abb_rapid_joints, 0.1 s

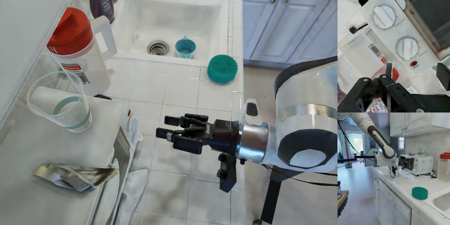R joints 61 42 -28 -106 -146 134 -144, 689 391 363, 97 21 -12, -9 77 63, 67. Camera 589 570 824, 20 -42 -89, -90 -43 0
MoveAbsJ [60.8,42.4,-27.8,-106.2,-145.5,134.5,-144.3], vmax, fine, tool0;
g_MoveTo 66.5;

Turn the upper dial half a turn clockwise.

MoveAbsJ [58.0,47.3,-26.8,-99.1,-145.8,136.7,-144.1], vmax, fine, tool0;
g_MoveTo 52.1;
